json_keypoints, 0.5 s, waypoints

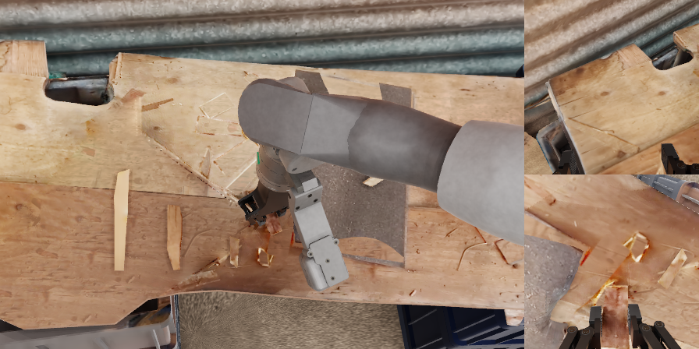R 429 -100 47, 0 -1 -100, -41 91 0, 22. L 467 411 197, 74 -36 -57, -43 -90 1, 72. Camera 150 -2 845, 38 -10 -92, -4 -99 10
{"right": {"points": [429.6, -98.9, 167.0, 437.8, -118.7, 47.1, 420.7, -80.7, 46.9]}, "left": {"points": [377.8, 453.6, 265.0, 447.3, 368.8, 197.8, 486.6, 452.4, 196.4]}}

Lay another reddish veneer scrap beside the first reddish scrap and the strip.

{"right": {"points": [407.4, -42.6, 162.0, 409.5, -62.9, 42.2, 403.1, -24.8, 41.8]}}
